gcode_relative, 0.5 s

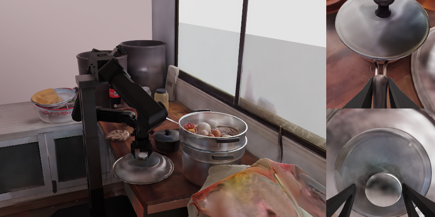R 130 -243 78, 6 24 -97, 97 -25 0, 72. L 247 -4 84, 63 -36 -68, -50 -87 0, 24. Camera -326 -1710 923, 35 87 -34, 93 -37 0

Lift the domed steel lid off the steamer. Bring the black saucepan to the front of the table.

T1 G91 G1 X12.0 Y-4.0 Z66.0 A0.7 B-0.3 C-0.8 S73.5
T2 G91 G1 X-0.6 Y0.0 Z0.1 A0.0 B0.0 C0.0 S0.0
